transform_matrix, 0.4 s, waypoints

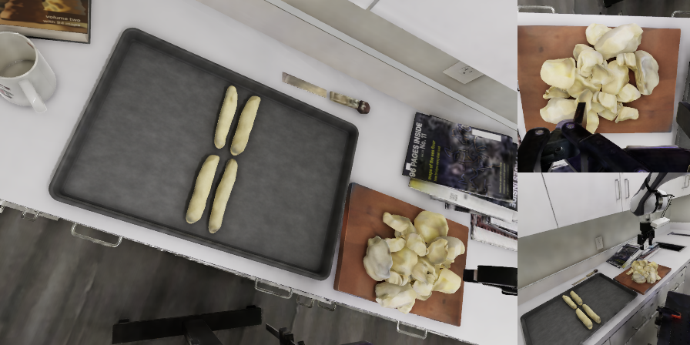R 341 -377 251, -1 1 -100, 34 94 1, 88. Camera 449 200 724, 19 -32 -93, -7 -95 32
matrix: -0.940 0.340 -0.011 0.341 0.340 0.940 0.012 -0.377 0.014 0.007 -1.000 0.251; gripper: 0.088

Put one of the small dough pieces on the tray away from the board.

matrix: -0.932 0.363 0.002 0.349 0.363 0.932 -0.003 -0.411 -0.003 -0.002 -1.000 0.247
